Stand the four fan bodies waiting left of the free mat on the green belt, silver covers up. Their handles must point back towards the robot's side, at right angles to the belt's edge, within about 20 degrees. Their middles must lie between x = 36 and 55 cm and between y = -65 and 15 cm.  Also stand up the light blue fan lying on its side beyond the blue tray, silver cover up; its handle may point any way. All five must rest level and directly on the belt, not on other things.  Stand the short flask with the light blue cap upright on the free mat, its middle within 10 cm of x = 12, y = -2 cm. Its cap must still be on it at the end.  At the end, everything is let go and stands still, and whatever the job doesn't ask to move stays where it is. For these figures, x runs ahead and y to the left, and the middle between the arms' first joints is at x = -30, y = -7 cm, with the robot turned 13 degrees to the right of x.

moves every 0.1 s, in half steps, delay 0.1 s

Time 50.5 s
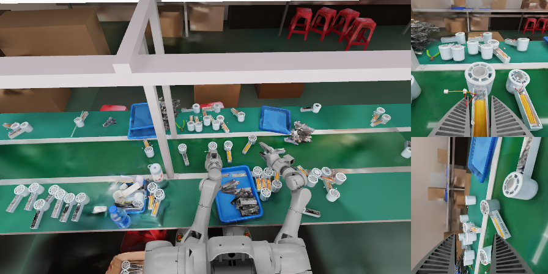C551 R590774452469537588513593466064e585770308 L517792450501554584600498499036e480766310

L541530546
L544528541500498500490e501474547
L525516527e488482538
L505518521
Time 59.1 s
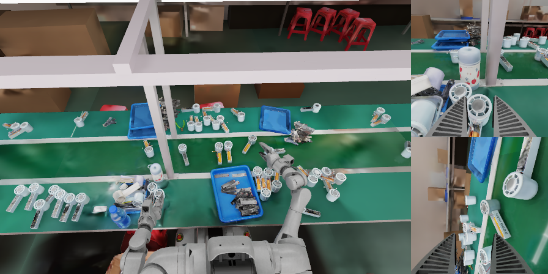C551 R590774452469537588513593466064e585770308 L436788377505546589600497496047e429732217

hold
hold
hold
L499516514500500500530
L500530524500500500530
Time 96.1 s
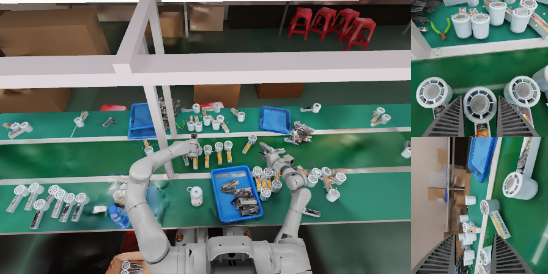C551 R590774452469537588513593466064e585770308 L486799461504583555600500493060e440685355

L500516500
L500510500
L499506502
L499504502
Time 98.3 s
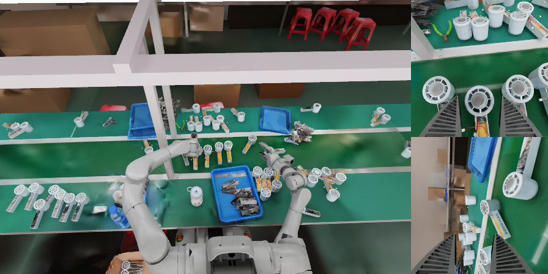C551 R590774452469537588513593466064e585770308 L486793457504584555600501493072e436682353

L497440466
L496446460
L495448455
L497466473
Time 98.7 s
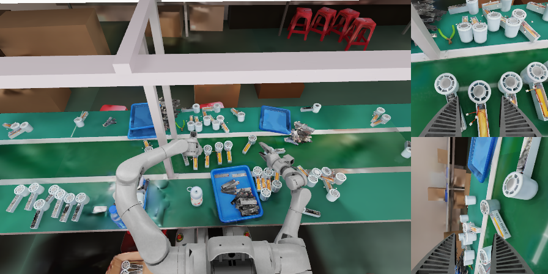C551 R590774452469537588513593466064e585770308 L486783450504584555600501492072e430677350

L499484494e497482493
L500494500e504486498
L504490501
L506494499
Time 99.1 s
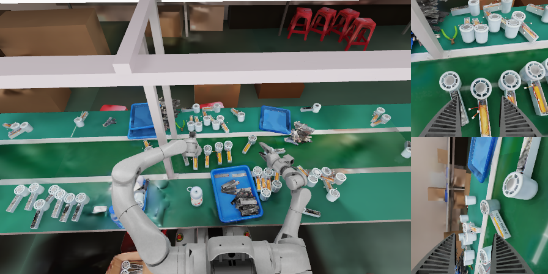C551 R590774452469537588513593466064e585770308 L485780448503583555600501493072e428674348

L504498498
hold
hold
hold
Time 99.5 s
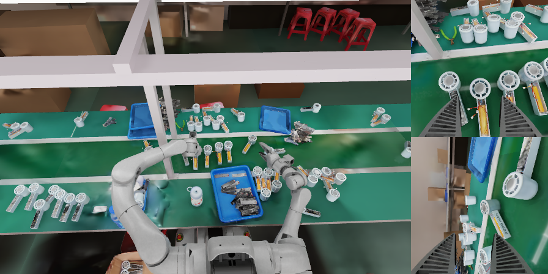C551 R590774452469537588513593466064e585770308 L486780448504583555600501493072e428674348

hold
hold
hold
hold
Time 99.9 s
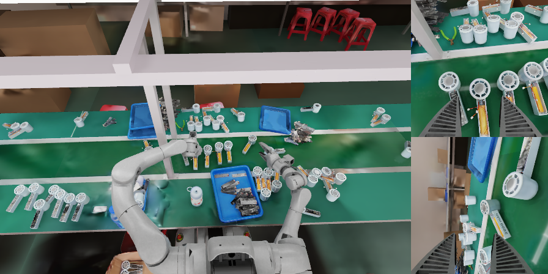C551 R590774452469537588513593466064e585770308 L486780448504583555600500493072e428674348

hold
hold
hold
hold
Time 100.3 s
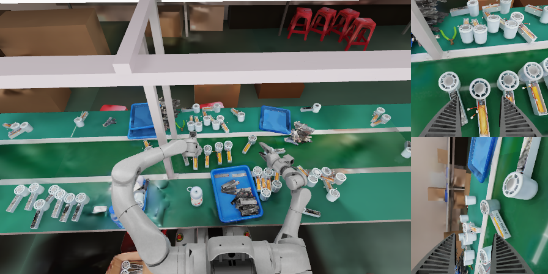C551 R590774452469537588513593466064e585770308 L486780448504583555600500493072e428674348

hold
hold
hold
hold
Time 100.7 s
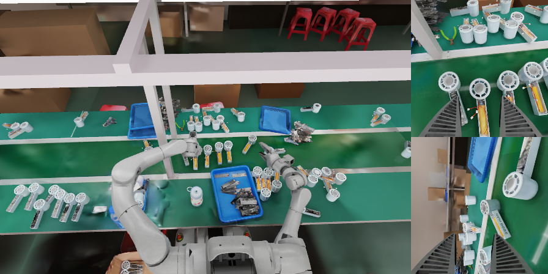C551 R590774452469537588513593466064e585770308 L486780448504583555600500493072e428674348

done
